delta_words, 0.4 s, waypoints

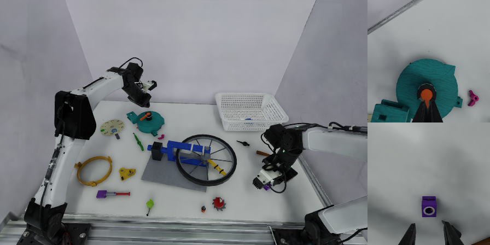R 353 607 366, 0 100 0, -50 0 87, 34. L -173 529 729, 29 87 40, 80 1 -60, 0. Camera 666, 2 66 75, 100 -2 0

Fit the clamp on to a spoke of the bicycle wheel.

R up 7 away 1 tipaway 0 open 6 L right 0 tipaway 0
